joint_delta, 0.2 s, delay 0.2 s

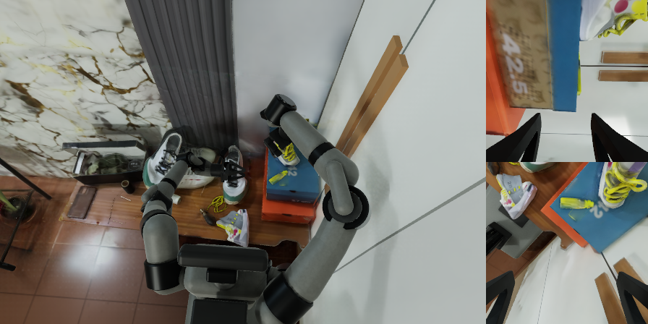R joints -119 35 -89 -82 67 80 -51, 407 -144 541, 4 -1 -100, 69 -73 3, 89. L joints -32 18 -32 -55 69 66 -61, 460 -6 236, -1 -100 -2, 0 -2 100, 44. Camera -117 -41 1346, 49 3 -87, 8 -100 1

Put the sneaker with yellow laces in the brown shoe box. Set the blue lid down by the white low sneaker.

L468445525581404507421501
